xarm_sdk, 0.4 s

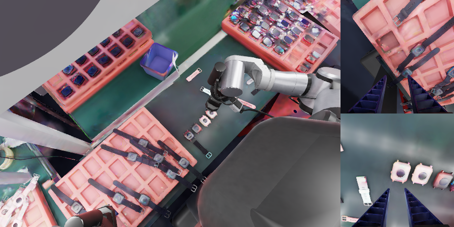R 278 -319 46, 0 1 -100, -25 97 1, 31. L 207 249 167, 0 0 -100, 87 -49 -1, 44. Camera 176 39 862, 24 -23 -94, -70 -71 0
right.set_servo_cartesian([277.6, -318.7, 46.4, 179.6, -0.1, -165.7])
right.set_gripper_position(259)
left.set_servo_cartesian([206.6, 249.1, 166.6, -179.7, -0.1, 61.0])
left.set_gripper_position(361)

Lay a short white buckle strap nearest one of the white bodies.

right.set_servo_cartesian([306.0, -361.7, 47.7, 179.7, 0.1, -163.6])
right.set_gripper_position(269)
left.set_servo_cartesian([206.6, 249.1, 166.6, -179.7, 0.0, 61.0])
left.set_gripper_position(358)
